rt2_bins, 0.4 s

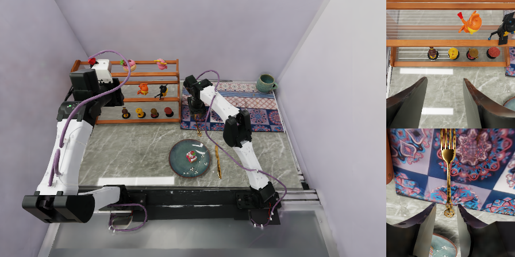R 433 -35 71, 23 4 -97, 18 -98 0, 33. L 357 306 325, 87 1 -49, 0 -100 -1, 54. Camera -122 8 859, 52 -2 -86, -2 -100 2

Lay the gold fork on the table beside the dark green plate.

0 127 127 106 128 129 129 162 128 128 128 128 128 128 98
